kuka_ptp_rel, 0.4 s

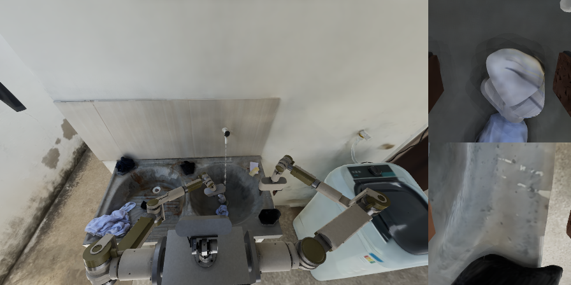R joints -1 26 -107 89 89 44, 394 -402 99, 0 0 -100, -2 -100 0, 84. L joints 28 104 -38 117 -55 113, 522 -94 -151, 22 -22 -95, 14 -96 26, 69. Camera -111 -14 1163, 68 -4 -74, -5 -100 1

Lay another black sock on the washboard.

L: PTP_REL {A1 -4.80, A2 -3.25, A3 -8.07, A4 -0.81, A5 -5.43, A6 -6.75}
L: GRIP(84.0)
